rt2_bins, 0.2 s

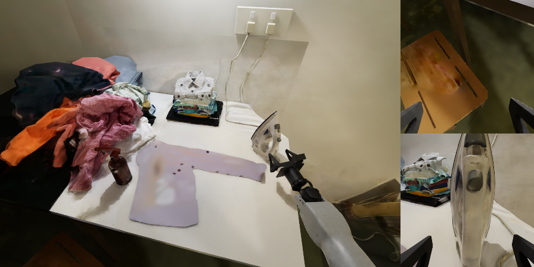R 513 -555 108, 97 -23 9, -23 -97 -1, 80. L 403 269 15, 78 4 -63, -5 -99 -13, 89. Base. Head -29 43. Camera 176 26 759, 64 -36 -68, -48 -88 0

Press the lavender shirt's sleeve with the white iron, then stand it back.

0 145 123 133 127 126 128 40 128 128 128 128 128 128 2 128 128 128 128 128
